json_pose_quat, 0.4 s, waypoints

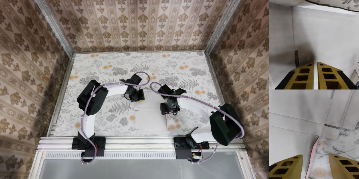R 187 -181 56, 10 1 -100, 19 -98 1, 39. L 291 -21 14, 1 -48 -88, 6 -87 48, 0. Camera -169 0 946, 50 3 -86, 0 -100 -3
{"right": {"position": [0.187, -0.181, 0.056], "rotation": [0.001, 0.994, 0.098, 0.048], "gripper": 0.039}, "left": {"position": [0.291, -0.021, 0.014], "rotation": [0.248, 0.968, 0.032, -0.001], "gripper": 0.000}}

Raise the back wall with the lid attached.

{"right": {"position": [0.175, -0.189, 0.058], "rotation": [0.010, 0.996, 0.016, 0.082], "gripper": 0.040}, "left": {"position": [0.292, -0.018, 0.009], "rotation": [0.237, 0.971, 0.035, 0.008]}}
